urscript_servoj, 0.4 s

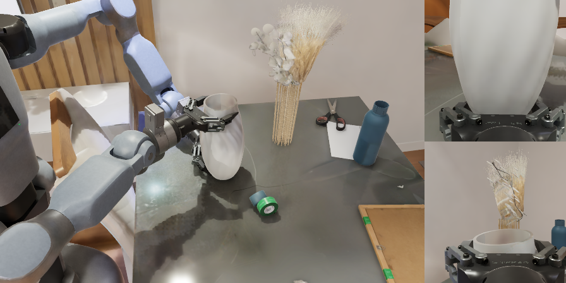R joints 5 78 -59 91 65 5 27, 546 302 240, 60 80 0, 80 -60 -4, 97. L joints 156 23 -73 -87 -84 -37 13, 548 277 19, 75 -60 -30, -62 -78 2, 98. Camera 710 -535 816, -18 75 -64, 97 22 -2
servoj([0.0797, 1.3616, -1.0298, 1.5899, 1.1376, 0.0956, 0.4748]) # right
rq_move(15) # right
servoj([2.7200, 0.3953, -1.2659, -1.5229, -1.4713, -0.6456, 0.2314]) # left
rq_move(13) # left

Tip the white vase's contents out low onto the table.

servoj([0.0828, 1.3485, -1.0400, 1.5724, 1.1048, 0.1049, 0.4794]) # right
rq_move(0) # right
servoj([2.7243, 0.3992, -1.2693, -1.5186, -1.4856, -0.6445, 0.2429]) # left
rq_move(0) # left
